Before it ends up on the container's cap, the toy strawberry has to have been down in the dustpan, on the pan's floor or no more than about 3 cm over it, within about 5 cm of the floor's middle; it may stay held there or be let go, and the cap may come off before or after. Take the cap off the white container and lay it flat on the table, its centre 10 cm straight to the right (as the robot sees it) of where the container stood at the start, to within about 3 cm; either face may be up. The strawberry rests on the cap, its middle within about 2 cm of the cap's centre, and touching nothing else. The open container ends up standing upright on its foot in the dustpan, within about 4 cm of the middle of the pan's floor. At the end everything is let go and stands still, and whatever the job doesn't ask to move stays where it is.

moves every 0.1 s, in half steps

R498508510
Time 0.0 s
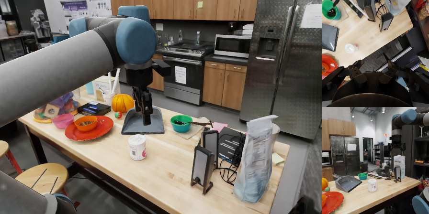C526 R483577390500600501533501406085

R494518518500504500500
R487544546500510500500
R479568570500516500500
R470598603498528500500
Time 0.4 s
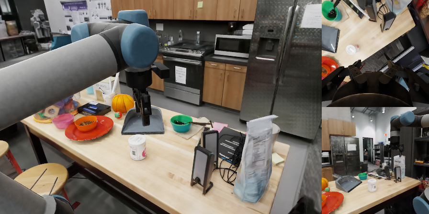C526 R482581395500600502530502405085

R464622627498538502500
R459638643498548502500
R455648653498554502500
R451652655498556502500
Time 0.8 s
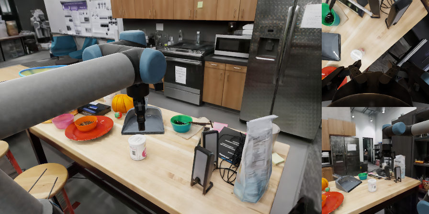C526 R478596412500600502512502401085

R451654657496558500500
R453648649496552500500
R455640641496548500500
R460624621498538500500
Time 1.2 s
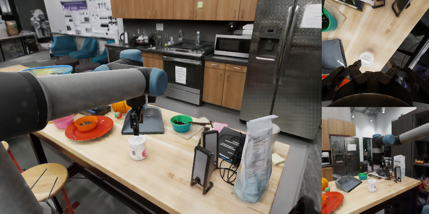C526 R473613430500600501489501401085

R466608603498530500500
R473580576498520500500
R481560556498514500500
R487538536498508500500
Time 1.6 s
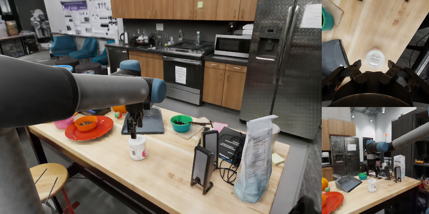C526 R470623441500600500479500402085

R492524520
R494514510
R496508504
R498504502
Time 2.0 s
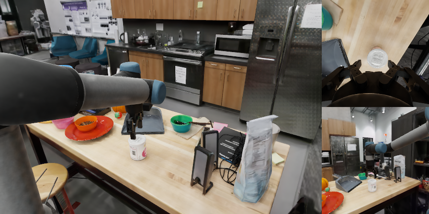C526 R469625442500600500478500402085

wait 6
R502506490
R502512480
R502526478
R502536478
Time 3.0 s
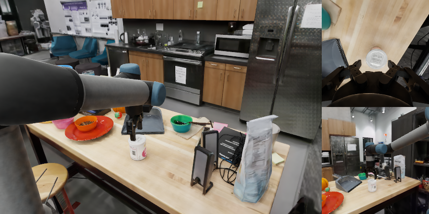C526 R469627441500600499478499402085

R502540484
R502540488
R502530492
R502520494
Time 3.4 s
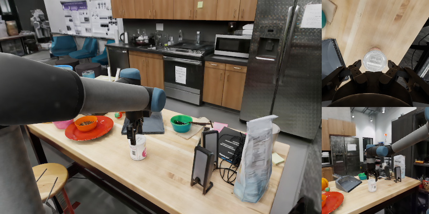C526 R469631440500600500478500402085

R502512496
R502508496
R502506498
R502506498
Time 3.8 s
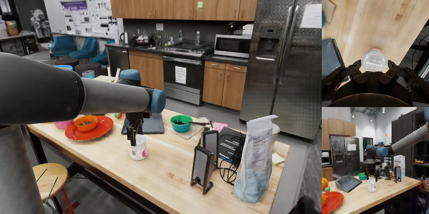C526 R469632440500600500478500402085

R502504498
hold
hold
hold
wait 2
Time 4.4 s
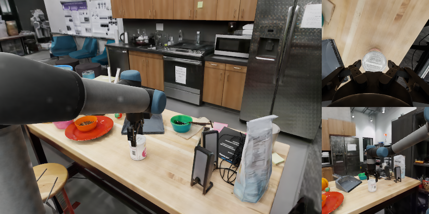C526 R469633440500600499478499402085

R498500500502500500475
R498500500502500500475
R498500500500500500475
hold
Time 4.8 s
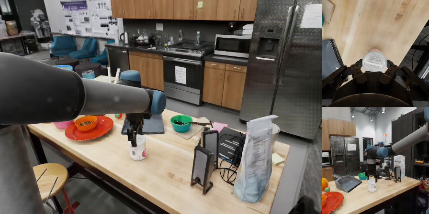C526 R469633440500600500478500402076

R500498500500500500484
R500498500500500500484
R500500500500500500484
R500504500
R500504500504500500490
R500506500508500498490
R500506500512500498490
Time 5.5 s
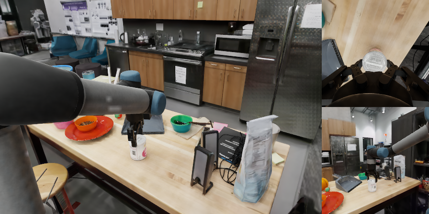C526 R469633440501600502478502402076

R498506500516500498490
R498504500518500498490
R498504500520500496490
R498504500522500496490
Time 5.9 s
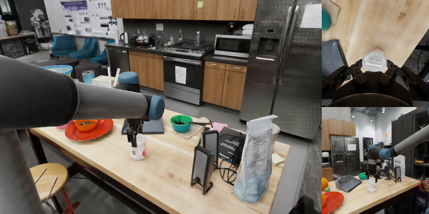C526 R469632440503600509478510403076

R498504500524500496490
R498502500526500496490
R498502500528500495490
R498502500528500495490
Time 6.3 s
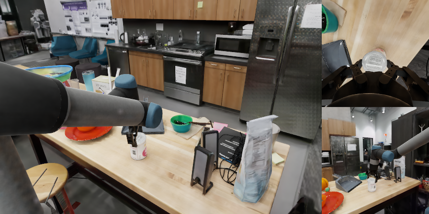C526 R470632441505598521478522405077

R498500500528500495490
R498498498522500496490
R498494498518500496490
R498488496512500498490
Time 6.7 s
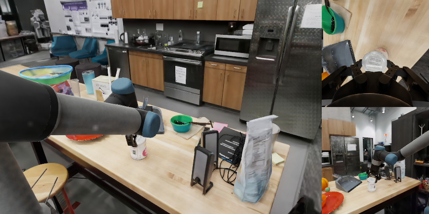C526 R470631441507595531479532408077

R498482496506500500490
R498476496
R498472494498500502490
R498472496492500502490
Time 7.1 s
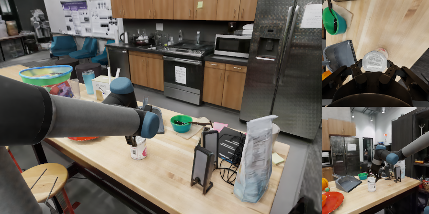C526 R469629440507594532479533408076

R500472498490500502490
R500478500490500502490
R500482500494500500490
R500488502
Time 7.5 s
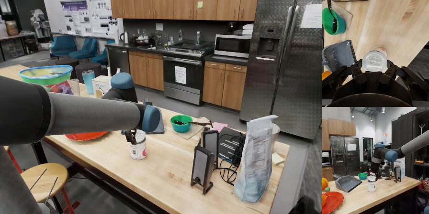C526 R469627440506596529479529407076

R500492502
R500494502
R500494502
R500496502
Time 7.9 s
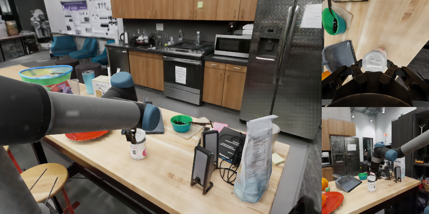C526 R469626440506596528479529407076

R500496502
hold
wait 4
R510500494496500502490
R520500488494502502490
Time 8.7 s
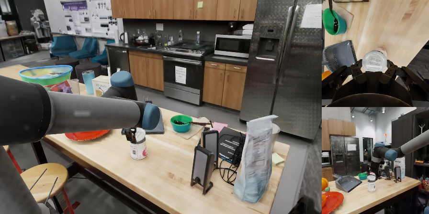C526 R470626440507596528479529407076

R551498471482506506490
R581496455470510509490
R605504440456514513490
R623512430446516515490
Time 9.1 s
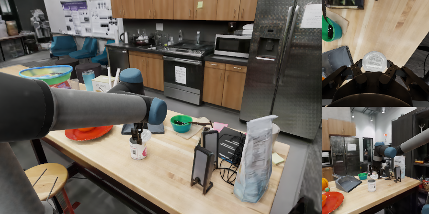C526 R478625436504598517475518405076

R611546436454514513490
R593576446466510509490
R563602463480506506490
R540620475488502504490
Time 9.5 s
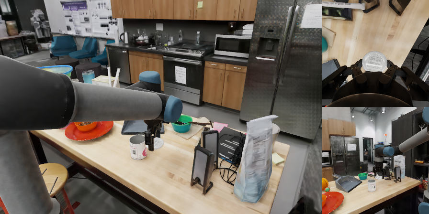C526 R489632429501600502470502405076

R522614486494502502490
R510604490
R504586494
R502572494
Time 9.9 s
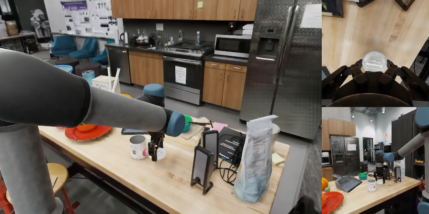C526 R491644428500600500469500405076

R500558496
R500550496
R500536496
R500526496
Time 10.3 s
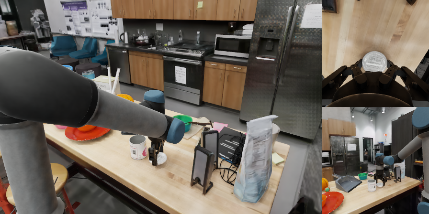C526 R491650428500600500469500405076

R500518496
R500512496
R500508496
R500504496
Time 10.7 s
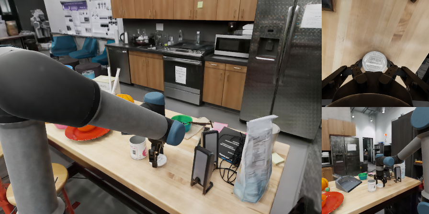C526 R491652428500600500469500405076

hold
hold
hold
hold
R500498502500500500514
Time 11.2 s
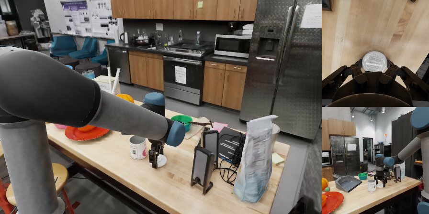C526 R491652428500600500469500405076

R500496502500500500509
R500496502500500500509
R500496502500498500509
R502484502
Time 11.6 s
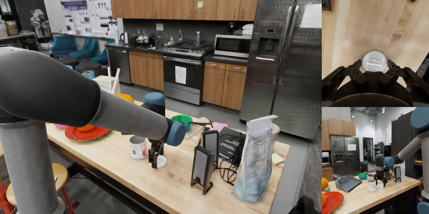C526 R491652428500600499469499405085

R502470502
R502434502
R500400502
R494364512
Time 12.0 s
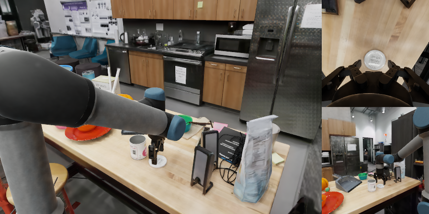C526 R491645428500600499470499405085

R486336522
R463344553502512498500
R443360581504522498500
R418400617508538498500
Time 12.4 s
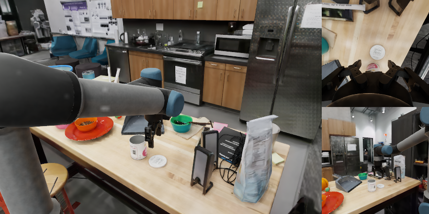C526 R488627433500600500466500406085

R401434644510550498500
R387464664510562498500
R379484676512570498500
R373494682512578498500
